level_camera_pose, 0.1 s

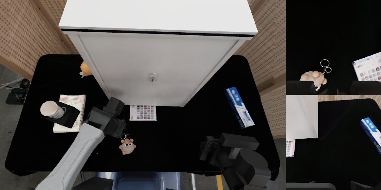R 270 587 16, 10 69 72, 99 0 -13, 73. L -86 695 90, 1 100 6, 37 -6 93, 18. Camera 800, 1 93 37, 100 -1 0
R567647254510569572599500487073 L479674273501600506537494593018

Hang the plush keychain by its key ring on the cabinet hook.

L478680273500600499531501595018
